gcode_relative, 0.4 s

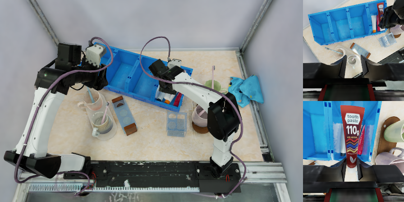R 369 -93 136, 55 -18 -82, -29 -96 2, 33. L 303 196 320, 62 -38 -69, -51 -86 1, 48. Camera -159 -26 964, 49 2 -87, 0 -100 -3

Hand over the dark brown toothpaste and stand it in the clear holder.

T1 G91 G1 X-17.6 Y6.9 Z11.2 A-2.2 B-10.2 C12.6 S21.0
T2 G91 G1 X0.0 Y0.0 Z0.0 A0.0 B0.0 C0.0 S49.0
